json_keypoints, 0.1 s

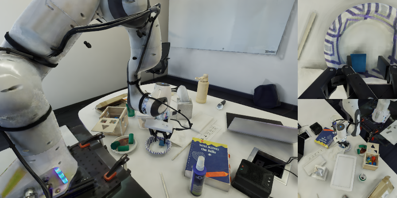R 487 -43 47, -3 1 -100, -44 90 2, 47. Camera -3 -463 626, 63 64 -44, 71 -71 -3
{"arm": {"points": [490.5, -44.9, 166.6, 502.1, -73.4, 45.9, 472.3, -13.2, 47.5]}}

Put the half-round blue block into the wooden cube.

{"arm": {"points": [491.3, -44.7, 141.8, 505.9, -74.3, 21.8, 475.8, -14.9, 21.9]}}
